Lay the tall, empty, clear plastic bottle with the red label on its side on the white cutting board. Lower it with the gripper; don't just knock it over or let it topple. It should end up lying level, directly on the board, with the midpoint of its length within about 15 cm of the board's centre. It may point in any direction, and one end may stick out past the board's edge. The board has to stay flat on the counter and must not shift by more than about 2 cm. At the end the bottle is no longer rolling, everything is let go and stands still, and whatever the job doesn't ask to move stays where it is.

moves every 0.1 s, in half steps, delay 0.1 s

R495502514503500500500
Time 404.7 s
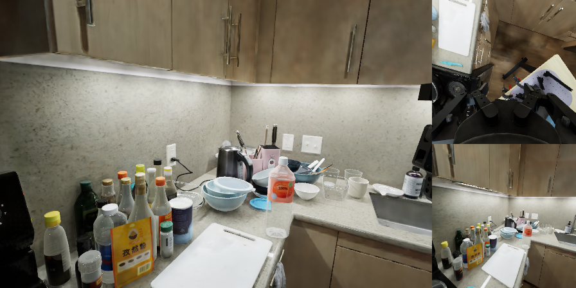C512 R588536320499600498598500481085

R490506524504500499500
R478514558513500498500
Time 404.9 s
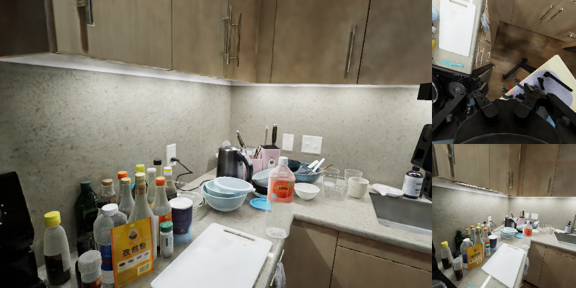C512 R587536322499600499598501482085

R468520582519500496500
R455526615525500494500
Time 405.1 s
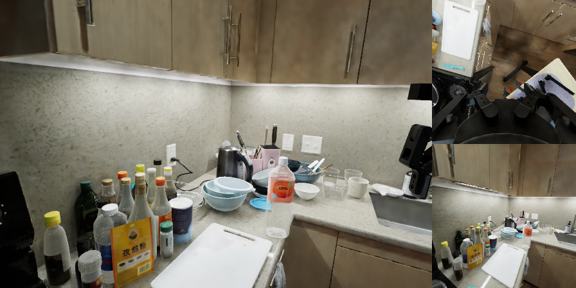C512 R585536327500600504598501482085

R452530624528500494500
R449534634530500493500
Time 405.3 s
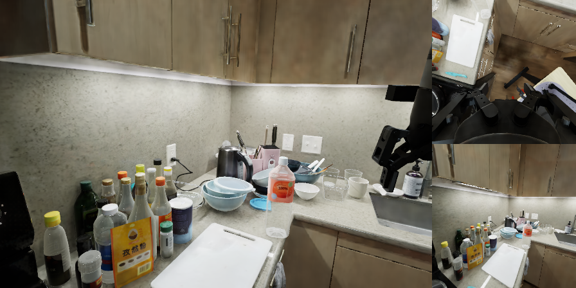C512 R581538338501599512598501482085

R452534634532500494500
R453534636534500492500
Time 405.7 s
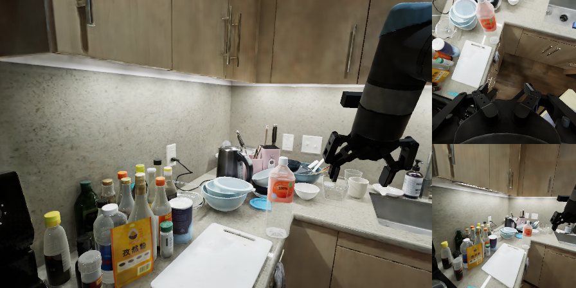C512 R572543363505594534598501482085

R459534637539500492500
R462532639541500492500
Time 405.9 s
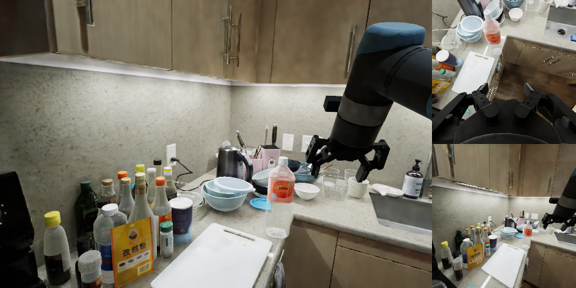C512 R568546375507589546598501482085

R465532639543500491500
R469534641547498490500
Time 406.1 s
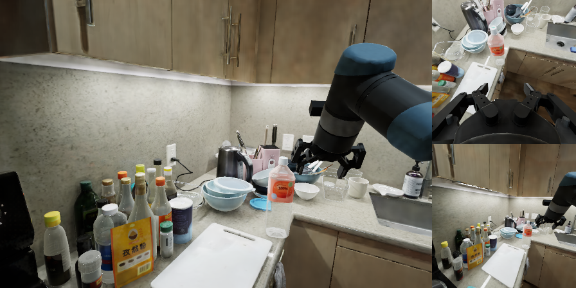C512 R565548388509581557598501482085

R472534642552498490500
R481534633553498488500
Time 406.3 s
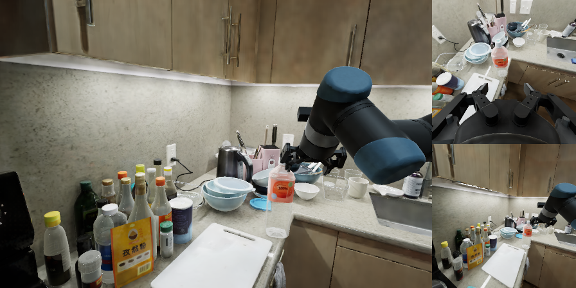C512 R562551401511571569599501483085

R486532624553500488500
R496528597546500489500
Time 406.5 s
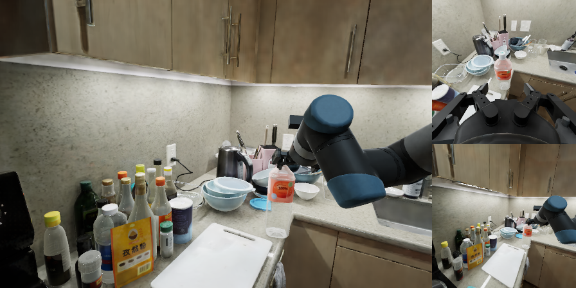C512 R560553414513557581599501483085

R501522576539500492500
R504516546525500494500
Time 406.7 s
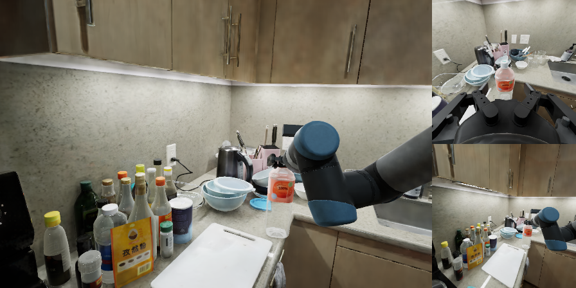C512 R560554423515544589599500483085

R504514532516500495500
R504510512506500498500
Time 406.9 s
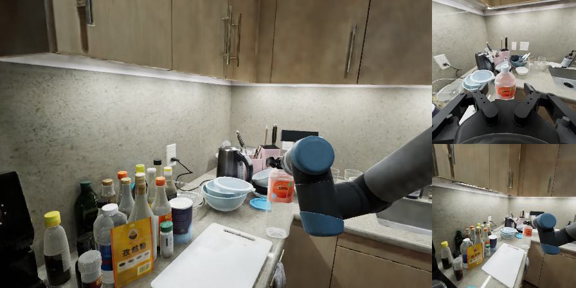C512 R560555427515536592599500484085

R504510505
R503508500
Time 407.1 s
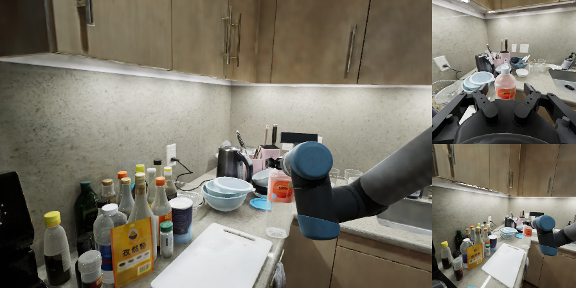C512 R560555428515534593599500484085

R503506500
R503506500
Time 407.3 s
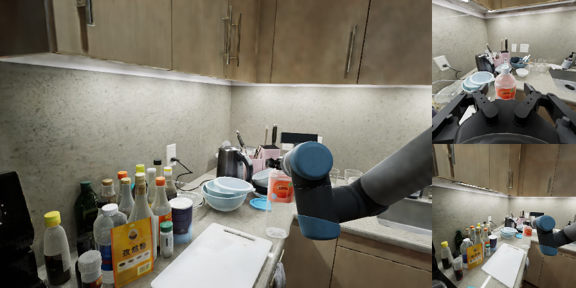C512 R560556428515534593599500484085

R503506500
R502506499
R502506499
R500504500
hold
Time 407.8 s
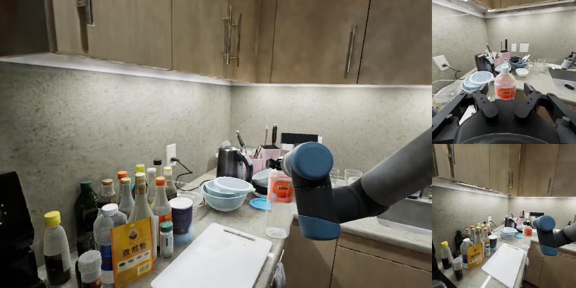C512 R560556428515534593599500484085

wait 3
R501502512504500499500
R502504523506500498500
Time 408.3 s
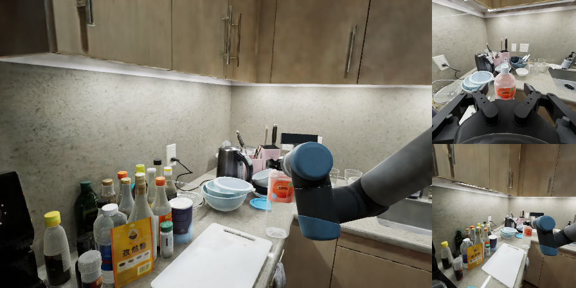C512 R560556428515534593599500484085

R505508551513500498491
R509508573516500498491
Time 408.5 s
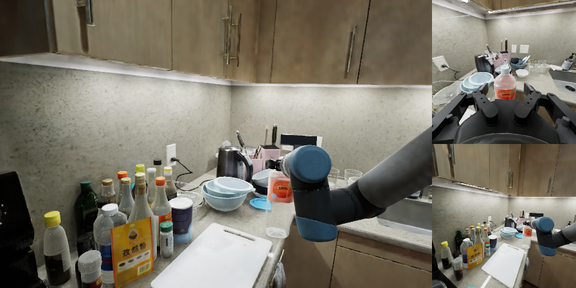C512 R561557431516532594599500484084

R511506586518500497480
R511502583516500498488
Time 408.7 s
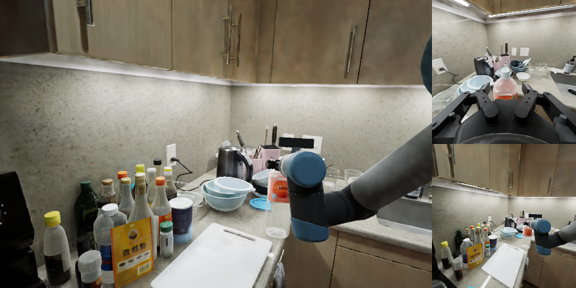C512 R561558438516527595599500484075

R511500569513500498485
R510500557512500499500
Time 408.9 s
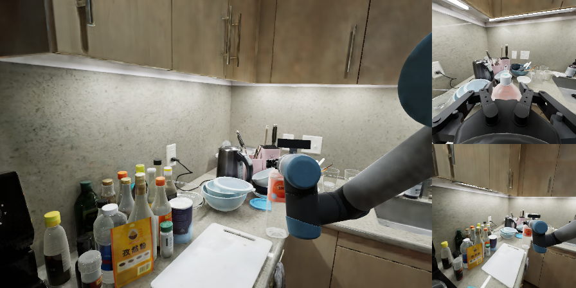C512 R562558445516522596599500484064

R507498537506500498500
R505498524
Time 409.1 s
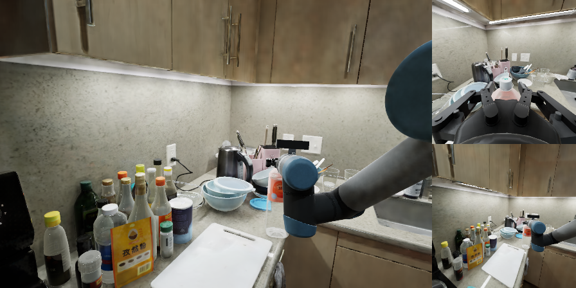C512 R563558450516519597599500484060

R503498510502500499460
R500498507503500500460
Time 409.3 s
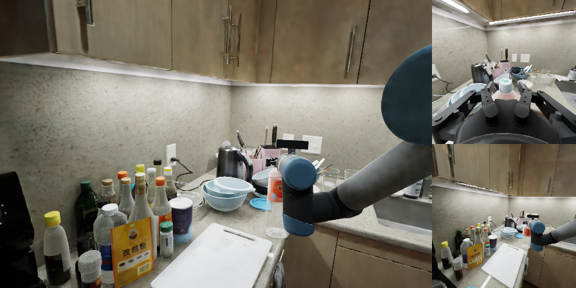C512 R564558451516518597599500484059

R500498503503500500460
R500498500500500500460
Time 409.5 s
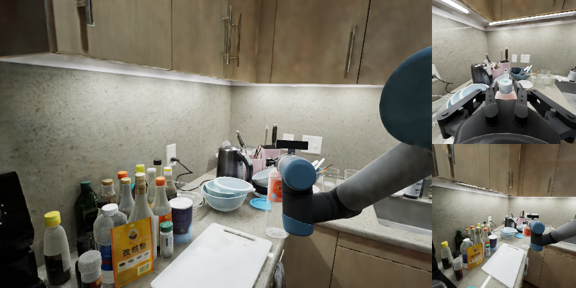C512 R564558452516518597599500484036

R500498500500500500470
R500498500500500500470
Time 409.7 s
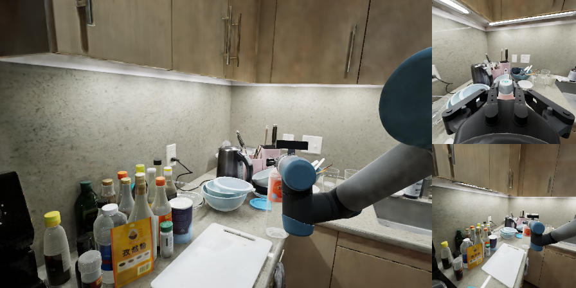C512 R564558452516518597599500484030

R500498500500500500470
hold
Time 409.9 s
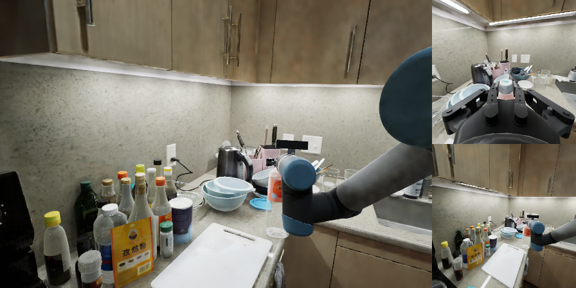C512 R564558452516518597599500484030

hold
R500480500
R500462500
R485446496485504506490
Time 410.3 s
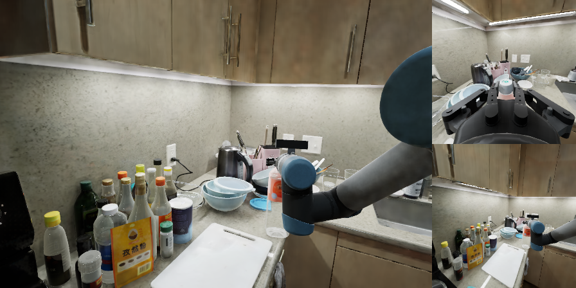C512 R564557452516518597599500484030

R470442490468506511490
R455460483455510516490
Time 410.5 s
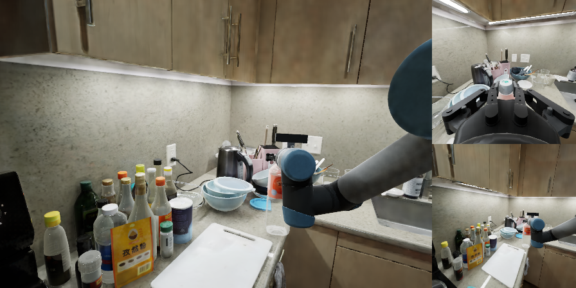C512 R562554452517524596598500482030

R454482481451510518490
R451506481450510519490
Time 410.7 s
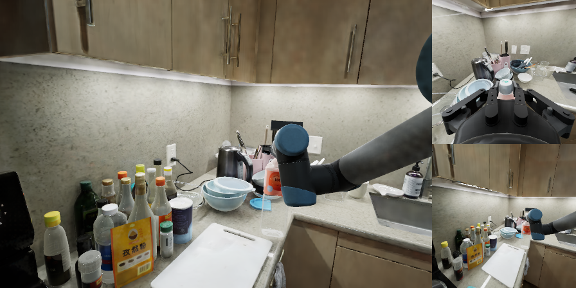C512 R558552450518539590598502479030

R451512481451510518490
R449524480451510518490
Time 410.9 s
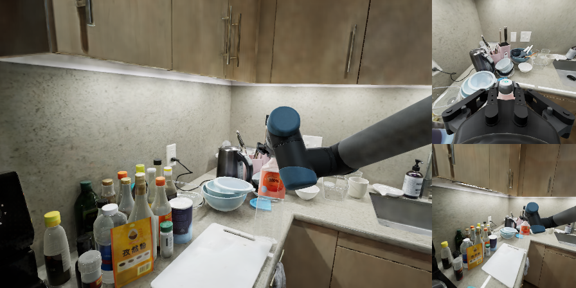C512 R554554449519555581597503476030

R447532482451510518490
R447546482450510519490
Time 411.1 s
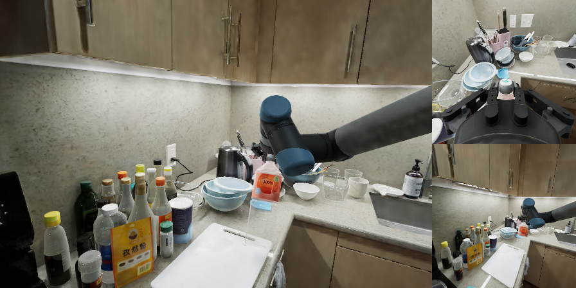C512 R550558447518569570596504472030

R448556483451510518490
R448576483450510519490
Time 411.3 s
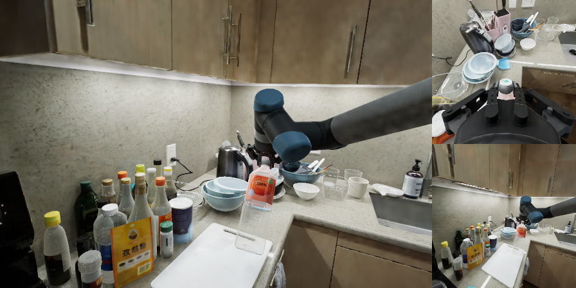C512 R545562445516580558595505468030

R447590482450510519490
R447608482449510518490
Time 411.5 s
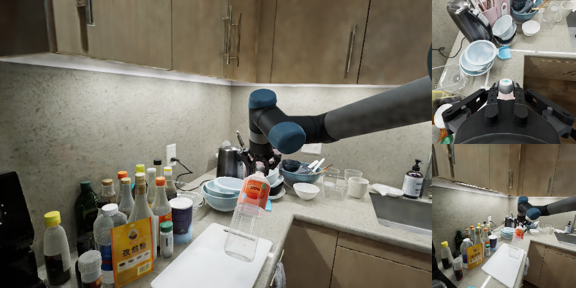C512 R541570443512589544593505464030

R448618483449510518490
R451626484449510518490
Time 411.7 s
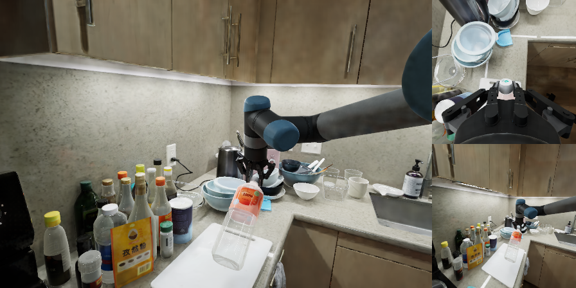C512 R536580441508596528592503461030

R451632484449510518490
R454632484452508515490
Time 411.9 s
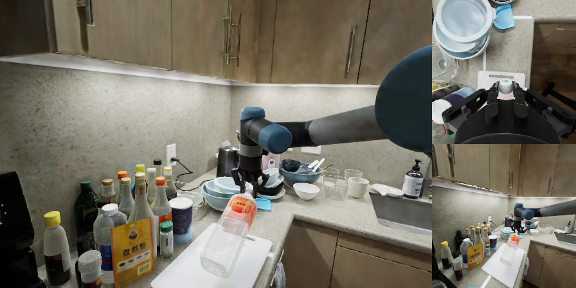C512 R531591440503599511591502458030

R458628486456508515490
R470598490468506511490
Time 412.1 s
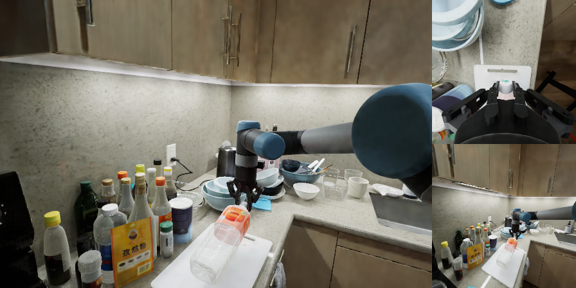C512 R527603438499600496589499455030

R480570493478506506490
R492532499490502503490
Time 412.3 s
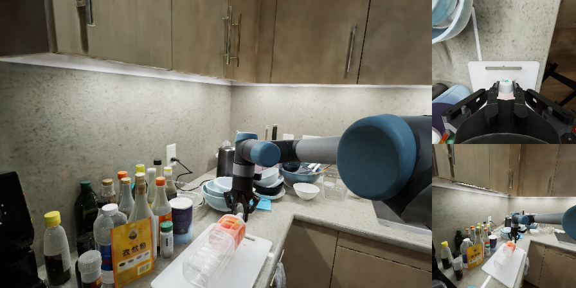C512 R524612437495599486589498454030

R497514500
hold
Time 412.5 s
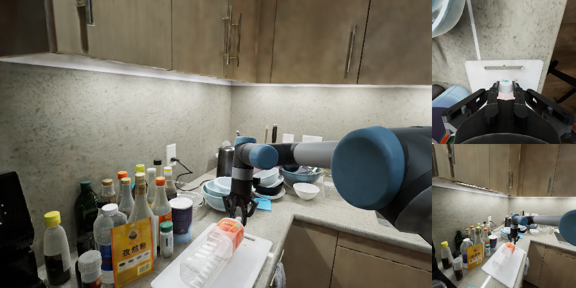C512 R524614437494598483588497453030

hold
hold
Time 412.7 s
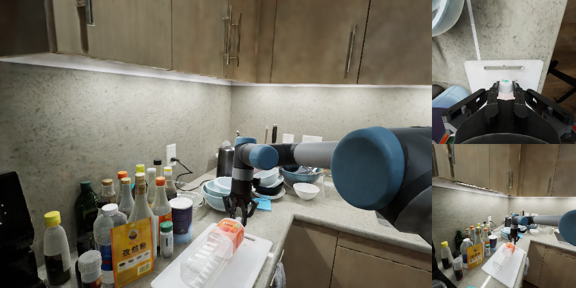C512 R524615437494598483588497453030

hold
R500504503
R500510503
R498518501
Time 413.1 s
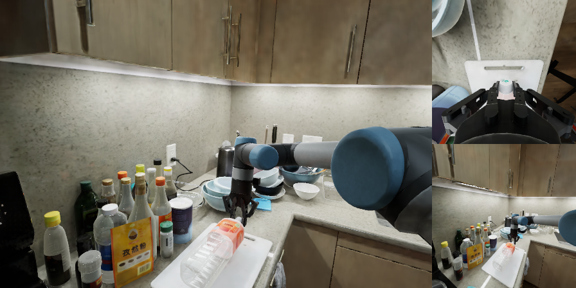C512 R524615437494598483588497453030

R500524500
R500526500
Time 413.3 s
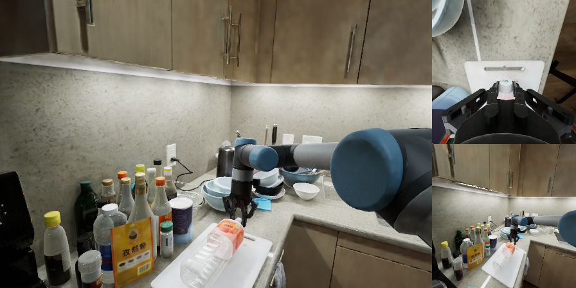C512 R524616437494598483588497453030

R500524497
R500520497
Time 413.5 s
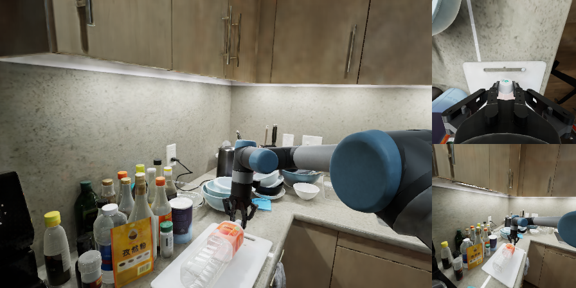C512 R524618437494598483588497453030

R500518497
R500512500
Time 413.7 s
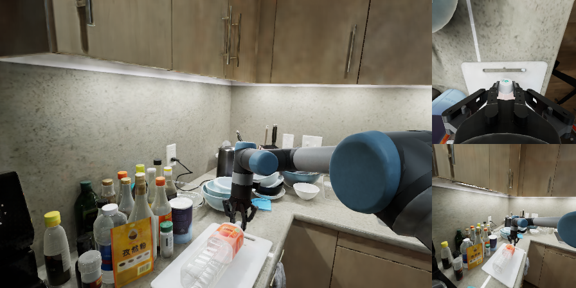C512 R524619437494598483588497453030

R500510500
R499508498
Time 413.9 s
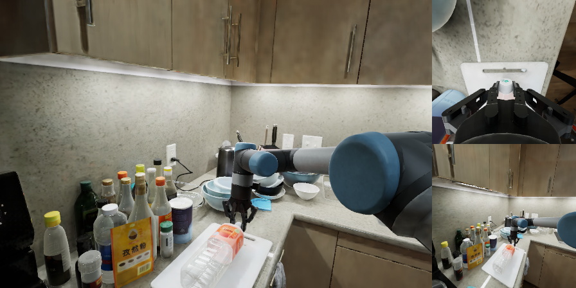C512 R524620437494598483588497453030

R499508498
R499506498
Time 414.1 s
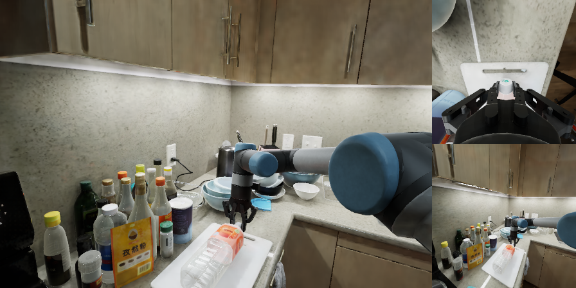C512 R524620437494598483588497453030

R500506497
R500504497
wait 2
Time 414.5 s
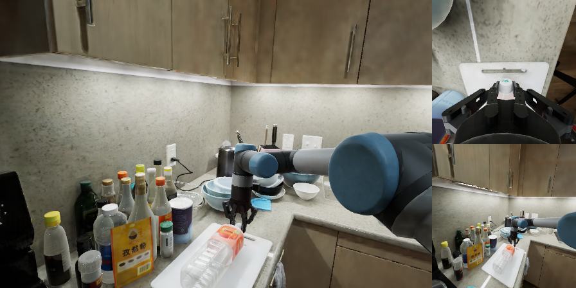C512 R524621437494598483588497453030

hold
R500500500500500500540
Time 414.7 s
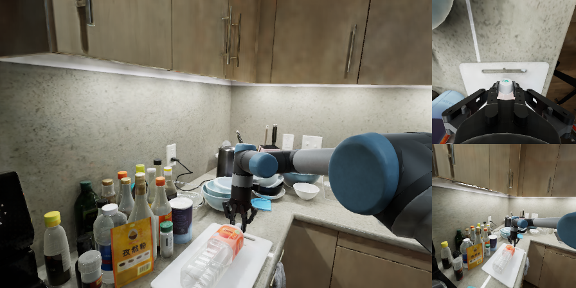C512 R524621437494598483588497453030

R500500500500500500540
R500498500500500500540
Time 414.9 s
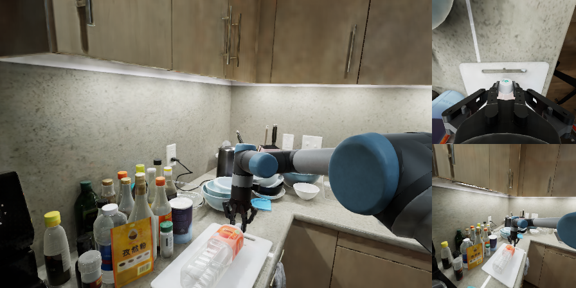C512 R524621437494598483588497453035

R500498500500500500540
R500486500500500500532
